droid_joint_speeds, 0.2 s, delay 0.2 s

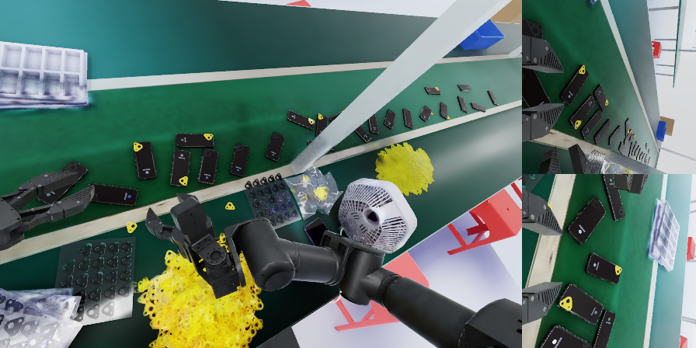R joints -29 -10 56 -104 -65 39 -67, 479 95 50, 74 18 -64, 24 -97 0, 67. L joints -27 42 -12 -74 25 22 -68, 559 249 100, 40 -83 -40, -85 -49 17, 45. Camera 297 162 691, 26 -46 -85, -38 -86 34

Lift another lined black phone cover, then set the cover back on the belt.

[-0.12, 0.08, 0.03, 0.25, 0.02, -0.09, 0.06, 0.38, 0.00, -0.03, 0.01, 0.05, 0.00, -0.08, -0.04, 0.60]
